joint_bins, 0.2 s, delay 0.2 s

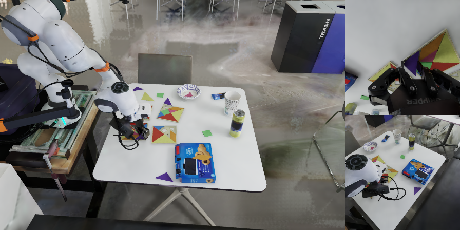R joints -72 25 45 -151 -23 172 -58, 428 -104 23, 17 19 -97, -76 64 -1, 41. Camera 650 -979 920, -6 76 -65, 100 8 0

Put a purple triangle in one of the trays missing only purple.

128 128 128 128 128 128 128 111
